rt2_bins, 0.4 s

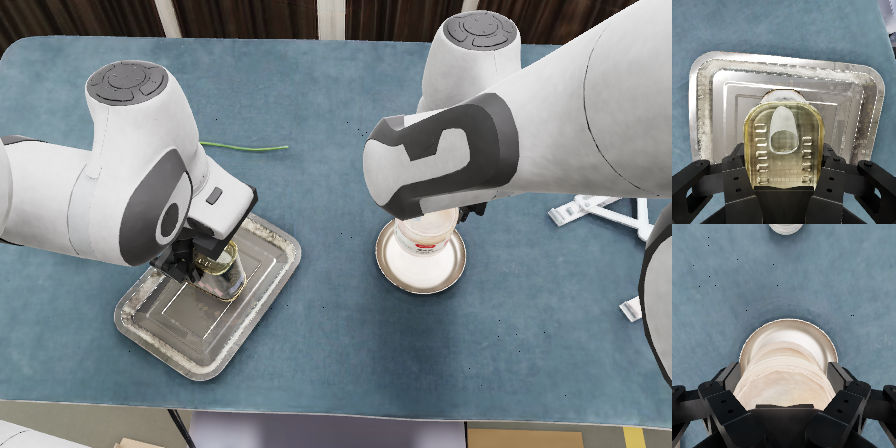R 447 -83 99, 1 0 -100, -27 -96 0, 78. L 326 219 107, -2 -1 -100, -94 34 2, 51. Camera 3 -3 811, 49 6 -87, 12 -99 0

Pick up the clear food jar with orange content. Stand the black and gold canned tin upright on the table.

0 133 121 150 129 128 97 141 120 93 127 128 129 159 223
